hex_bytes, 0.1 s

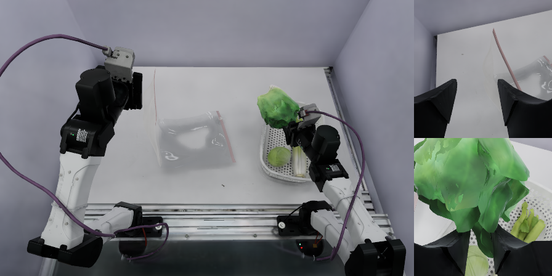R 291 780 502, -28 25 93, 95 -7 31, 26. L -219 560 490, 7 30 95, 98 14 -11, 55. Camera 972, 0 86 50, 100 0 0

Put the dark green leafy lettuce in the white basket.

7F683C7E87C8800819FFF800800800800800800551
